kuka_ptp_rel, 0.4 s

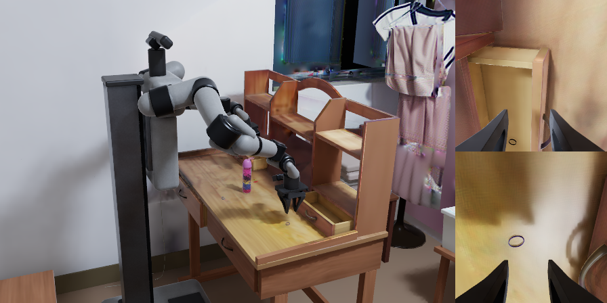R joints -14 78 -35 -125 -19 30 -62, 365 -311 55, 3 0 -100, 100 -1 3, 32. L joints -11 59 -27 -133 -43 44 -79, 443 207 120, 22 -1 -98, -98 0 -22, 33. Camera -432 -1626 831, 36 87 -34, 92 -39 0

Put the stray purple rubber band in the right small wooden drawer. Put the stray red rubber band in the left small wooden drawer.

R: PTP_REL {A1 1.72, A2 -2.38, A3 0.01, A4 2.95, A5 -1.75, A6 -1.11, A7 0.40}
R: GRIP(33.7)
L: PTP_REL {A1 -5.53, A2 -15.63, A3 -15.17, A4 10.36, A5 -3.89, A6 9.62, A7 -2.36}
L: GRIP(33.9)
